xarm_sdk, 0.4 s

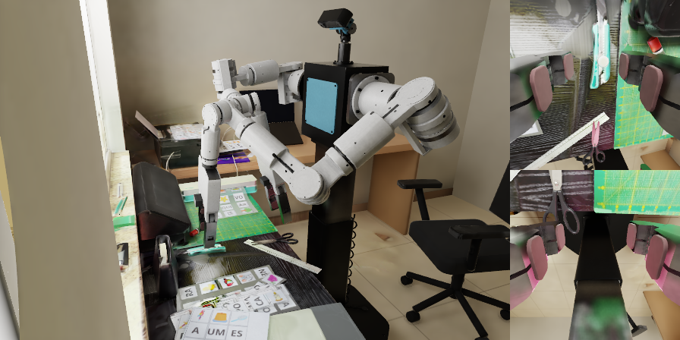R 234 9 79, -24 -1 -97, -3 -100 2, 101. L 540 74 75, 3 -20 -98, -7 -98 20, 78. Camera 752 1148 711, -32 -88 -34, -94 34 0
right.set_servo_cartesian([234.0, 8.8, 78.9, 179.1, 13.6, -1.9])
right.set_gripper_position(849)
left.set_servo_cartesian([540.1, 74.3, 75.1, 168.6, -2.8, -3.6])
left.set_gripper_position(646)

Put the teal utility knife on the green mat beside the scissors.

right.set_servo_cartesian([232.2, 78.5, 59.8, 179.4, 14.1, -1.5])
right.set_gripper_position(850)
left.set_servo_cartesian([550.0, 73.3, 78.9, 167.7, -3.3, -3.8])
left.set_gripper_position(638)
